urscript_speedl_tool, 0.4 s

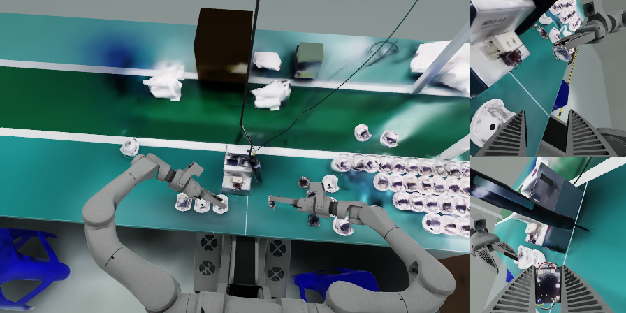R 197 1188 395, -84 45 30, 52 81 26, 35. L -38 1186 374, 81 51 -29, 26 -75 -61, 61. Camera 1306, 2 89 45, 100 -2 0

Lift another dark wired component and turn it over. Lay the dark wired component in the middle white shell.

speedl(in_tool([0.002, -0.092, 0.027, 0.46, 0.16, 0.25]), a=5) # right
rq_move(203) # right
speedl(in_tool([0.054, 0.075, 0.046, -0.36, 0.48, -0.39]), a=5) # left
rq_move(123) # left
